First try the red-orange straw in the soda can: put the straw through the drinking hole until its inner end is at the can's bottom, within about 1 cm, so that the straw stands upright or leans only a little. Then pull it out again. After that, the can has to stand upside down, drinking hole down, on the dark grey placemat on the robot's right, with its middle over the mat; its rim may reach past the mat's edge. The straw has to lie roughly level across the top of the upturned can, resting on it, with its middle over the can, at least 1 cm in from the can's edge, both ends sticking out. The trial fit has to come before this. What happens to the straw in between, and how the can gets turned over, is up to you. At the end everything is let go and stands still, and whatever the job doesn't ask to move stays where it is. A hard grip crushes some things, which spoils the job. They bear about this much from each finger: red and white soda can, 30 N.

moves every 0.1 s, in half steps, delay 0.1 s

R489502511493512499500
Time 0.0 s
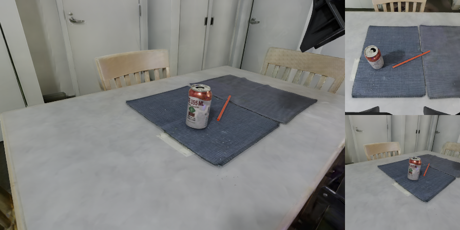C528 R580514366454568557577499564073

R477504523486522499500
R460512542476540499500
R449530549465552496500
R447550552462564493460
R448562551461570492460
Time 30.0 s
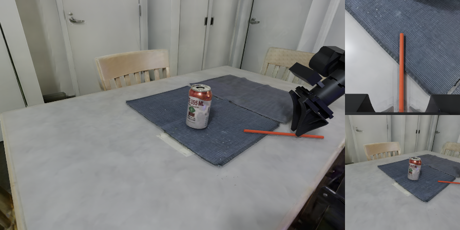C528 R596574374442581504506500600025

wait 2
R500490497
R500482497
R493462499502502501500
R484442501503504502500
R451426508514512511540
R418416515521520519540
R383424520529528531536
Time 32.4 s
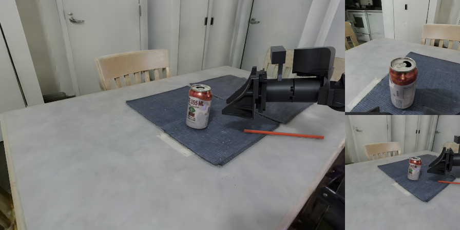C528 R542555376409520537538501593072

R493484509
R494488508
R496494505
hold
hold
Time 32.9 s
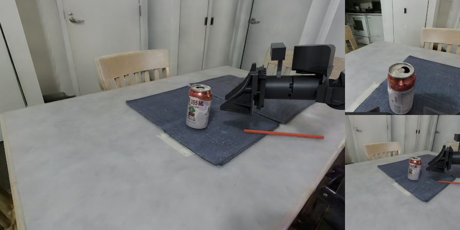C528 R541553377409517538538500592072

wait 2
R485512506
R467522513498500499500
R447528522
R436528527498502496500
R437522529
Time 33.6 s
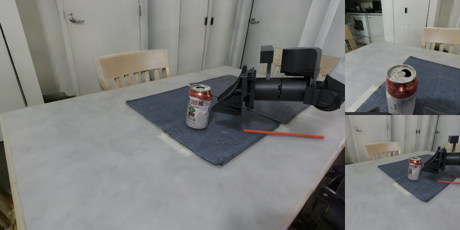C528 R533556380409517537537500593072

R442520529
R458526521494502495500
R473532515492502494500
R491534505491502493500
R502532501492502491500
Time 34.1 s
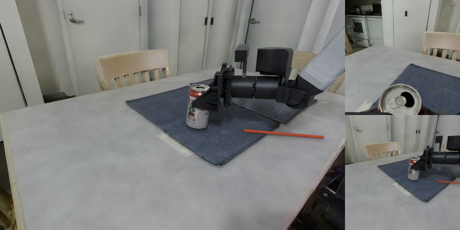C528 R523556385408515537538499593072

R505526496493502492500
R505522496495502494500
R505520496495500494500
R505520496495500494500
R504518498494500495500
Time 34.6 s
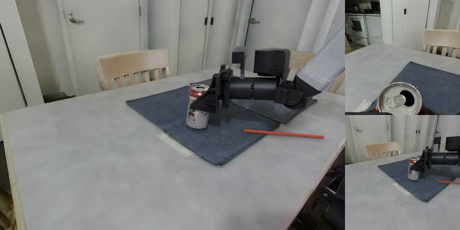C528 R523558385409517538538499592072

R504514498
R503508500
R502504501
hold
hold
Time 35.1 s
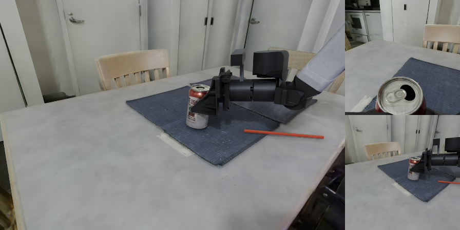C528 R524560384409519538538501592072

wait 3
R500498500502500501495
R500498500502500501495
R500498500502500501491
R500498500502500501491
R500496500502500501495
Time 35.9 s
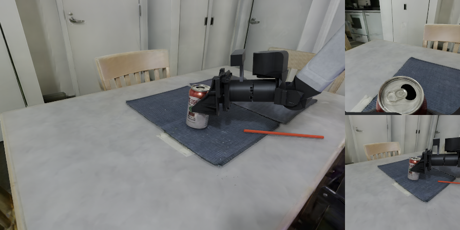C528 R524560384409519538538501592063

R500496500502500501493
R500496500502500501495
R500496500502500501495
R500496500502500501506
hold
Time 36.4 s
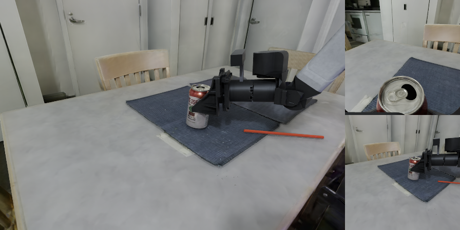C528 R524560384409519538538501592063

hold
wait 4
R501492498
R501482498
R509460502501502493500
R518440504501504488500
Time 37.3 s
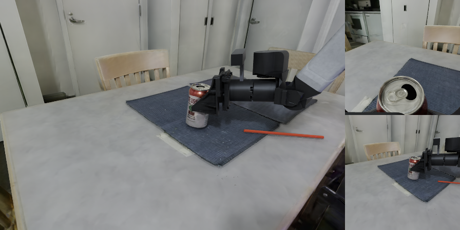C528 R524560384409520538538501592063

R543424513502508474500
R564414525505512461500
R591436533504516442500
R612464542502518428500
R630496538497516416500
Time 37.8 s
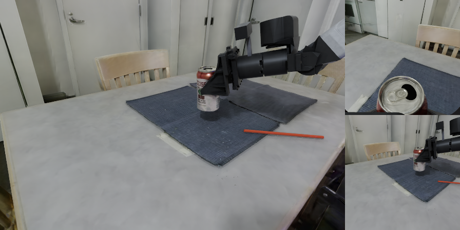C528 R532544389417534545543489589063

R640520528490512409500
R645534519484506407500
R647530513481500407500
R647534510478492407500
R645546509476488408500
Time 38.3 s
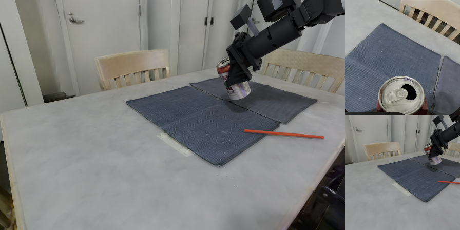C528 R553542399445569548539470587063

R647564503467482409500
R649572497462480409500
R648568496458474414500
R644558498457470418500
R636552497455468424500
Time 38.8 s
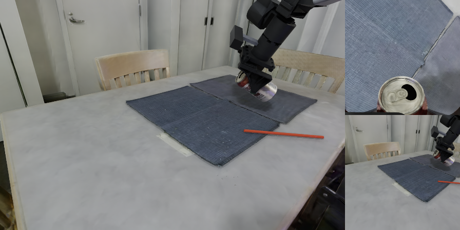C528 R576553406482594530515472595063

R628548498454466432500
R612544493457468441500
R599542490458470450500
R574538486468476463500
R553538488475480473500
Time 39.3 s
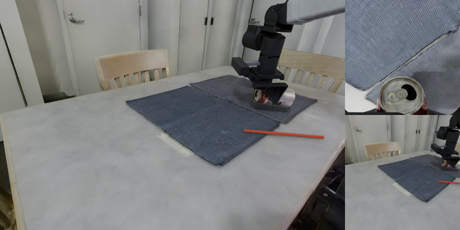C528 R594564410511599508494493600063

R533534487485486483500
R520534490490492490500
R513528493492496494500
R512524494494498495500
R511518496495498496500
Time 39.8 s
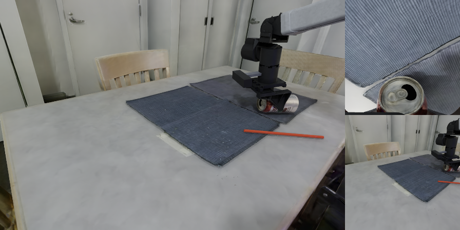C528 R597569409516599503488499599063

R511510496
R511508496
R511508493
R511506493
R509506495
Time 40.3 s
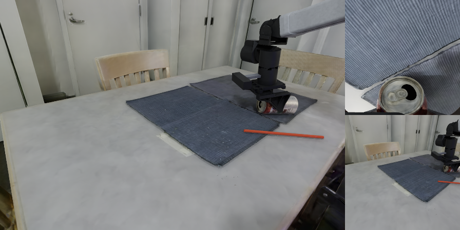C528 R598570409517598503488499599063

R506504495
R504504495
R501504493
R501504493
R499504494
R499502494
R499502494
R501502496
R501502496
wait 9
R500502497500500500514
R500502497498500499511
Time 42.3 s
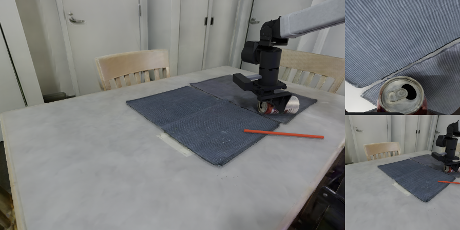C528 R599571409518598503487500599065

R500500500500500500508
R496490512
R492486517509500502500
R492486517508500503500
R492486517508500503500
R493488515508500503500
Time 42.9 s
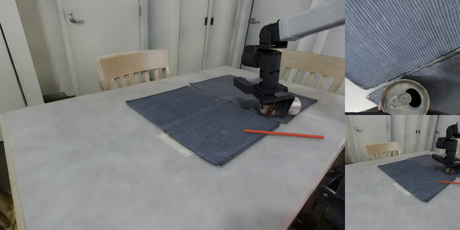C528 R599572407518598499488503599074

R496490512505500514500
R499490507500500523500
R500488503498500539500
R506480499496498550500
R500468500496496560500
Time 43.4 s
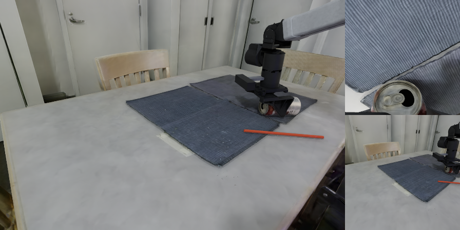C528 R600574407505600497489503599074

R491462508498496567500
R482466506499494573500
R477472500496492573500
R478478493495490572500
R476478494495490572500
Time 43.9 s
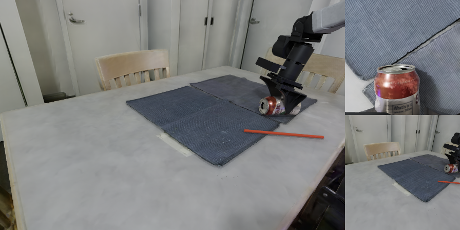C528 R603571409465594494490503599074

R478478493498492572500
R476478492498492572500
R479484488496492570500
R479486488493492571500
R479498484490492568500
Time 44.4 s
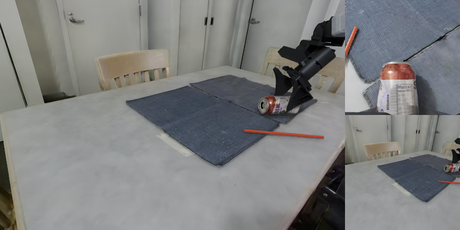C528 R602568411431572493489498599074

R481506482488492564500
R484502482490494555500
R483492486493496548500
R483484486494496534500
R486484489496498522500
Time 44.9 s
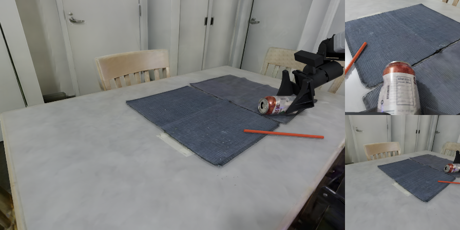C528 R602570410413547489487499599074

R489488489496498515500
R490494490495500509500
R493498492495500506500
R496502492496500505500
R498504493
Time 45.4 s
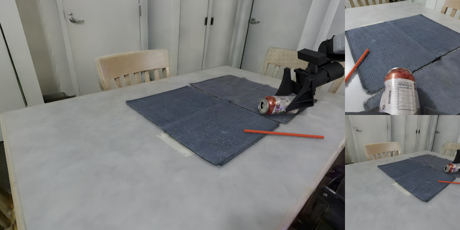C528 R600568410410543488486498599074

R498504496
R500504497
hold
hold
hold
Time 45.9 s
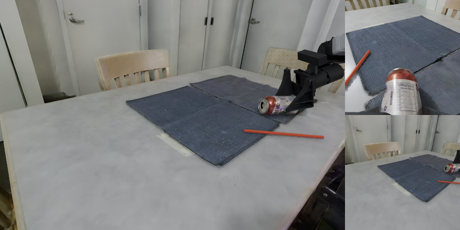C528 R600569409410542488486499599074

hold
R502500501500500500495
R502500501500500500495
R500500500500500500491
R502500501500500500491
R502500501500500500495
R502500501500500500494
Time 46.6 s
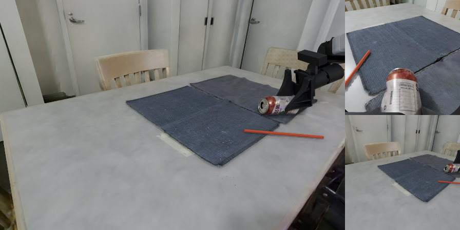C528 R600569409410542487486500599062

R500500500500500500495
R500500500500500500495
R500500500500500500506
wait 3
R500490500500500497500
R500480497501500496500
R502462484502496484500
R503446470504490472500
R509430443506482454500
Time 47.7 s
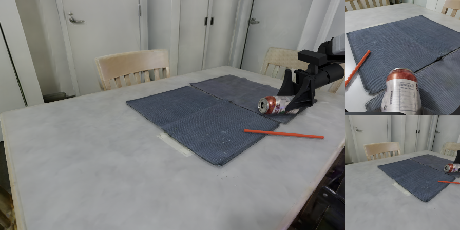C528 R601568408411544487486501599062

R510420425508476441500
R513424414508474431500
R523438414508474425500
R535456429509476421500
R544468440511480417500
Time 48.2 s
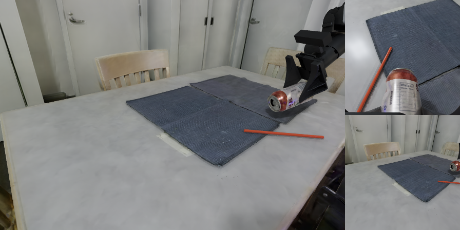C528 R600554395436573477469503595062

R546476460517482417500
R545474474521484418500
R541476499527488420500
R541478516533490422500
R532480540540492422500
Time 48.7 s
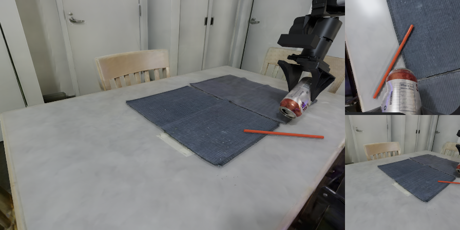C528 R603553389479595477458512590062

R526478561548492426500
R513482581554494431500
R505492595556494435500
R500506594550498442500
R500510588546498450500
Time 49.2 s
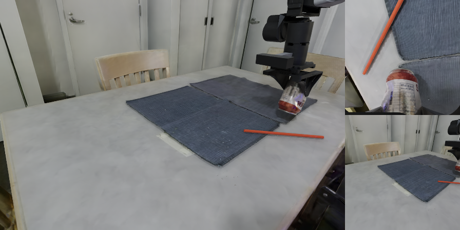C528 R602553400519598501453508588062

R502512570539500462500
R501512554534502473500
R502510537525502484500
R500514526520502490500
R501512516515502494500
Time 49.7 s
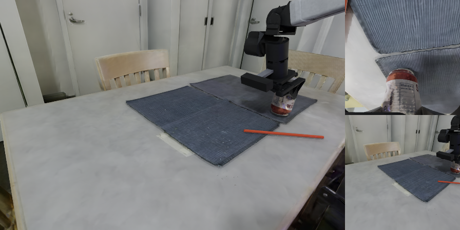C528 R602558409534593516452503588062

R502514507509502495500
R500510503506502495500
R502506501506502495500
R503506500505502494500
R504504498505502494500
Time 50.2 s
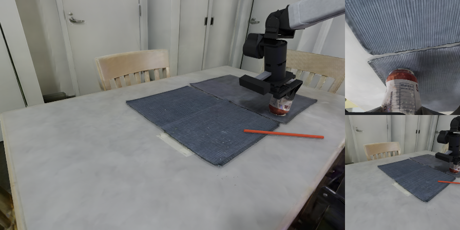C528 R602560410534592518453500588062

R502504497505502494500
R502504497504502495500
R502502497
hold
hold
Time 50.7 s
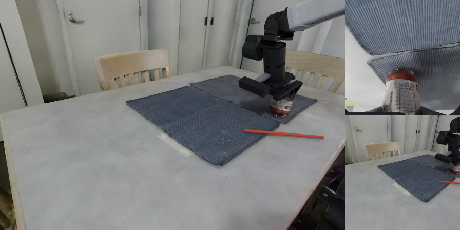C528 R602560410536591519453500588062

hold
hold
hold
R498500499500498500514
R498500499500498500512
R498500499500500500509
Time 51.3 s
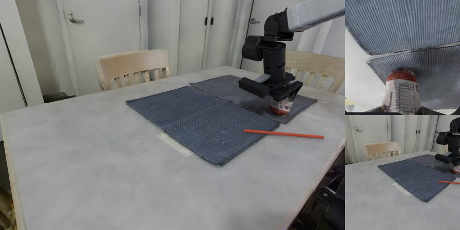C528 R603561409537591519453501588075

R496494502
R498494503
R498494503
R498494503
R498494503
R481488495497500508500
R465482486495498514500
R445470473490500523500
